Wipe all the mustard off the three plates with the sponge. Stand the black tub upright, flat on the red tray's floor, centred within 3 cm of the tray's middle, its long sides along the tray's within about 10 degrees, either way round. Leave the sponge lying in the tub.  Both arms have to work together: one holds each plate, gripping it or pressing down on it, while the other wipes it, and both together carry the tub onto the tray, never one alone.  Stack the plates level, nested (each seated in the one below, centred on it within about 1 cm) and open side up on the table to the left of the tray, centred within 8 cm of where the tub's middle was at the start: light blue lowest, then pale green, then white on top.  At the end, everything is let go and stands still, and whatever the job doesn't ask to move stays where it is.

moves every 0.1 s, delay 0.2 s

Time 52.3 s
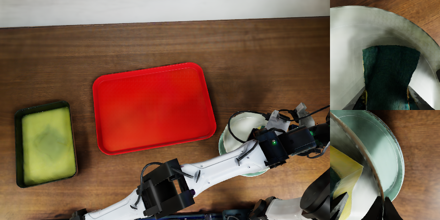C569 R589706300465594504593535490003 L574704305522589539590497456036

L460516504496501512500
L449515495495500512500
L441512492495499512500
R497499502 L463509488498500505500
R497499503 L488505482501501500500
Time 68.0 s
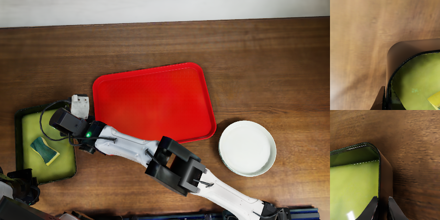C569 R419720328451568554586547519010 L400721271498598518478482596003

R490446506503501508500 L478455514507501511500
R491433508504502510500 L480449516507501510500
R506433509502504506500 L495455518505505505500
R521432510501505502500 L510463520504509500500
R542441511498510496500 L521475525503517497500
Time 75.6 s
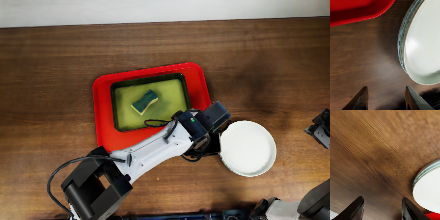C569 R609696313488594531433515427037 L534706295536593496593465506036

R507489504502498497500 L505491511504498498500
R507490505503498496500 L503494508503499499500
R506492504502499497500 L501498504
R503496501 L500499503
R503496501
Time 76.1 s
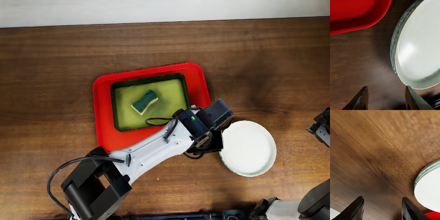C569 R610694313488594532434516426037 L536703298537593501593463507036

R502499500
hold
hold
L502505499
L504509499499500501500
L505521497498500503500
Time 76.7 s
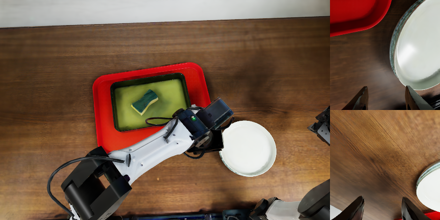C569 R610693314489594533435518426037 L536704299537593502592462506036

L507531496497500505500
L512535497497500504500
L517534498
L517526500500500499500
L516519501502500498500
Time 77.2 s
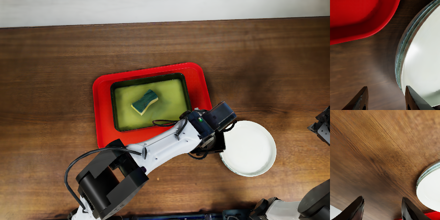C569 R610693314489594533435518426037 L539714299534594499594466508036

L513514500
L509514498501500499500
L507509498
L503504497
L500503496
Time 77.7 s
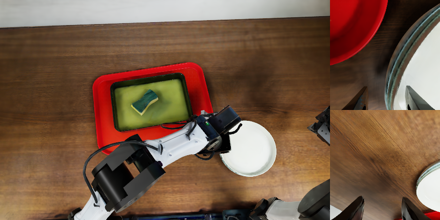C569 R610693314489594533435518426037 L545721301537593502593463507036

L501502496
L501502496
L501502496
L500502496
L500501497
L500501498
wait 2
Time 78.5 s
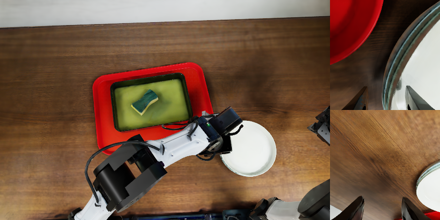C569 R610693314489594533435518426037 L546722301537593502593463507036

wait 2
L499500500500500500463
L500500500500500499463
L499500500500500500487
L498501500500500500491
L498501500500500500491
L498501499500500500491
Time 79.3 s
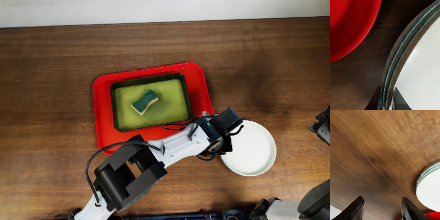C569 R610693314489594533435518426037 L546722301537593502593463507010

L501494501501500499491
L503487503502500498491
L507473506503500496491
L511459508504500494491
L511448509505500493491
L511438509505500492491
L488438503503497494491
L467441497502495496491
L446453493501492497491
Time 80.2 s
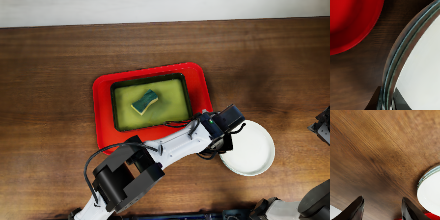C569 R610693314489594533435518426037 L544716300532595500594468508010

L431471492500489498491
L430482496501487497491
L435484499503487495491
L440481502505487493491
L439480501505487492491
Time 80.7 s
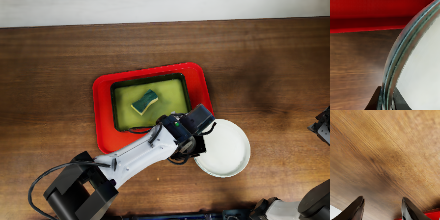C569 R610693314489594533435518426037 L519708296530595502593470520010

L438483501505486493491
L438485502505486493491
L439486502505486493491
L438487502505486494491
L436490499504486495491
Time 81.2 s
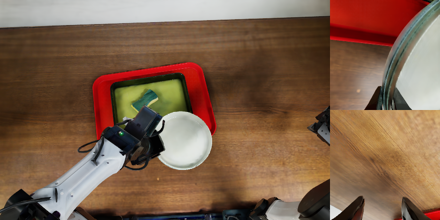C569 R610693314489594533435518426037 L491705296530594514585467541010

L435491498504487495491
L434493495503488496491
L435494494503489496491
L438495491502492495491
L440495489503495495491
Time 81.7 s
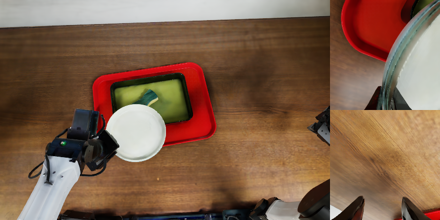C569 R610693314489594533435518426037 L459704295525594522568467565010

L444494489504499495491
L446493492506502495491
L444489498508505496491
L440487502511506499491
L437487503512507500491
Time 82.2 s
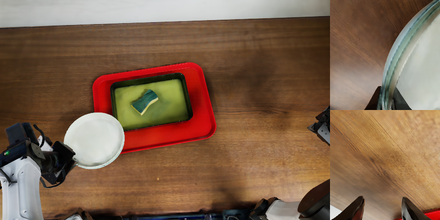C569 R610693314489594533435518426037 L428706286525595519551470581010

L437488503512506501491
L437490503511505502491
L437491504511504503491
L460502501509505499491
L484513497506506495491
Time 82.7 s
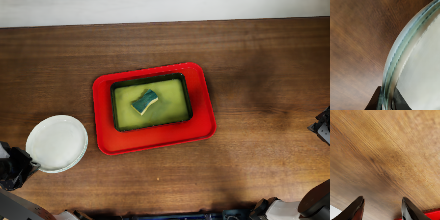C569 R610693314489594533435518426037 L400706283524594523549467581010

L500522500505506494491
L501526504506504497491
L500525506507502500491
L501523506507501500491
L499517507507501500491
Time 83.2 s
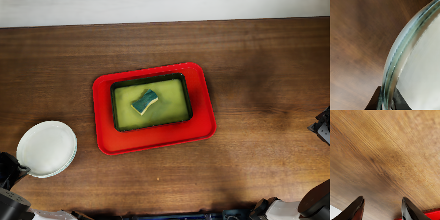C569 R610693314489594533435518426037 L395715282527594523552466578010

L498513507507501500491
L499508506506500500491
L499506503505500500491
L501504501503499500491
L502503499
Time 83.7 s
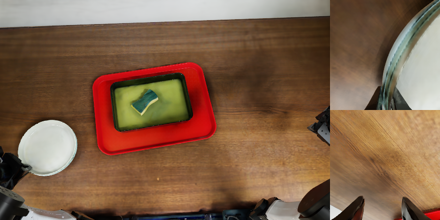C569 R610693314489594533435518426037 L392721285524593528555463575010

L503502499
L503502498
L503502498
L503502498
L503501498
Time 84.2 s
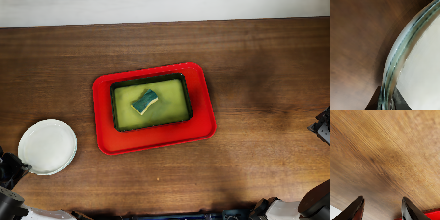C569 R610693314489594533435518426037 L392721285523593529555463575010

L502500498
L502500498
L502500499
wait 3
L500499499500500500530
L500499499500500500530
L499498500500500500520
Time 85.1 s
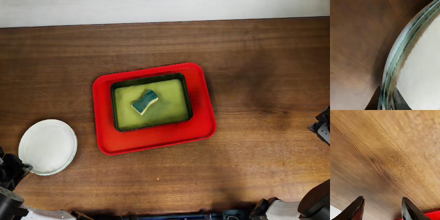C569 R610693314489594533435518426037 L392722285524592530554461575017

L497497502
L492492502502500502500
L487487502503500504500
L478477502504500507500
L469468504505499510500
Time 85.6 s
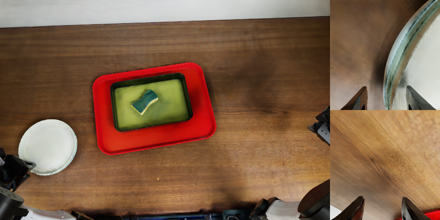C569 R610693314489594533435518426037 L393722283525592529553462576038

L468462502505500510500
L474460498504501508500
L480461494503502506500
L481462494503502506500
L488467493502503504500
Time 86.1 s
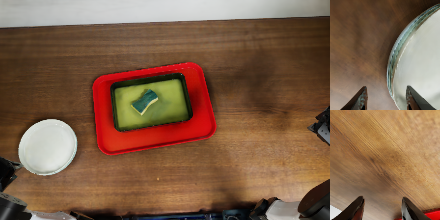C569 R610693314489594533435518426037 L387712281521593531552462576038

L495472493501504501500
L499480496501504500500
L498486499501504501500
L495490501502503503500
L492491502502502504500
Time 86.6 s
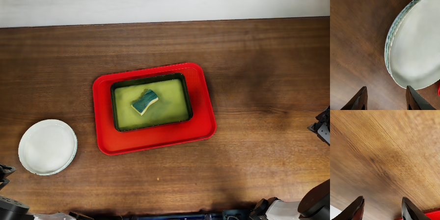C569 R610693314489594533435518426037 L388703277526592530552461576038

L491491503502502505500
L491492503502501504500
L491492503502501504500
L491491504502501504500
L493493503502501504500
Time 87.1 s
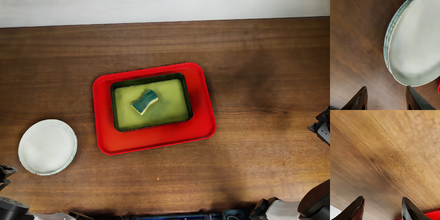C569 R610693314489594533435518426037 L389703277527592529552461576038

L496495502
L498498501
hold
hold
hold
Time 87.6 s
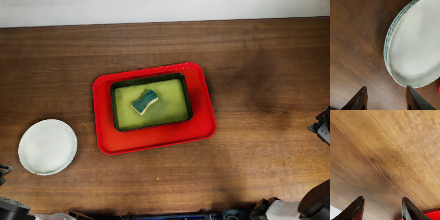C569 R610693314489594533435518426037 L387701278524592530554462575038

hold
hold
hold
hold
hold
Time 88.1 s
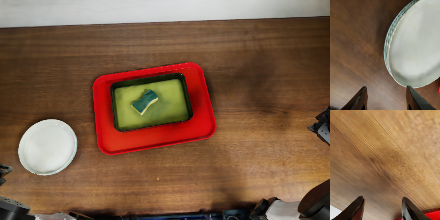C569 R610693314489594533435518426037 L387701277524592530554462575038

hold
hold
hold
hold
hold
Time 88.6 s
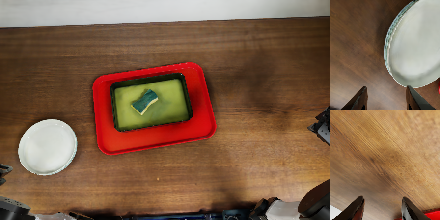C569 R610693314489594533435518426037 L387701277524592530554462575038

done
